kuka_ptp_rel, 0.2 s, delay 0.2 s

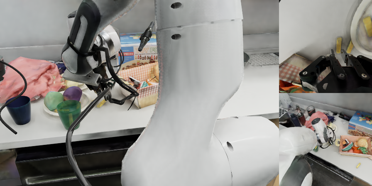R joints 15 19 4 -120 -26 146 72, 596 169 234, 20 -15 -97, 53 85 -2, 25. Camera -262 130 727, 86 -10 -49, -12 -99 0

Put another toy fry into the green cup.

PTP_REL {A1 0.10, A2 0.66, A3 -0.16, A4 0.13, A5 -0.35, A6 0.27, A7 0.13}
GRIP(25.3)
